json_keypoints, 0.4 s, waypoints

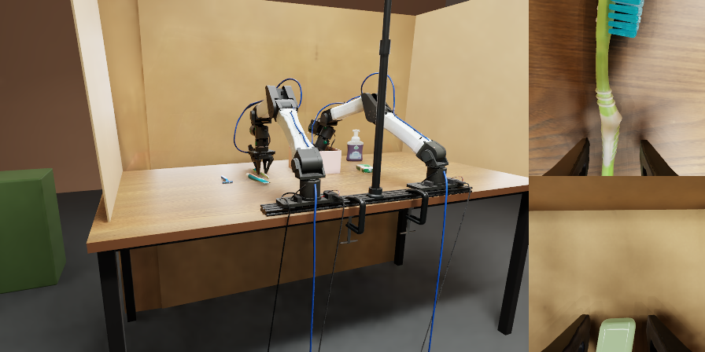R 506 -24 18, 5 45 -89, 99 -14 -1, 39. L 482 226 13, -1 -1 -100, 10 -100 1, 33. Camera -877 726 337, 91 -34 -23, -35 -94 0
{"right": {"points": [500.2, -77.6, 125.5, 476.9, -19.6, 18.9, 535.5, -27.7, 18.1]}, "left": {"points": [482.8, 226.5, 133.2, 484.4, 199.6, 13.4, 479.3, 252.0, 13.1]}}

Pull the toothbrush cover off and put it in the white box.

{"right": {"points": [498.5, -77.7, 131.2, 475.8, -17.9, 25.4, 535.0, -25.9, 25.0]}, "left": {"points": [482.2, 226.6, 133.2, 483.7, 199.2, 13.3, 478.5, 252.7, 13.1]}}
